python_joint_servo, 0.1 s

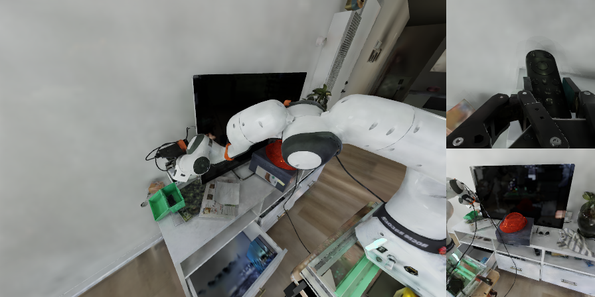R joints 46 74 -19 -53 -101 166 -54, 526 -732 659, 21 -86 -46, -95 -29 9, 39. Camera 579 -36 1157, -40 -75 -53, -89 45 4
arm.servo_j([0.810, 1.295, -0.337, -0.928, -1.768, 2.891, -0.949])
arm.gripper.move(0.039)

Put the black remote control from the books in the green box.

arm.servo_j([0.820, 1.250, -0.341, -0.988, -1.770, 2.894, -0.949])
arm.gripper.move(0.000)
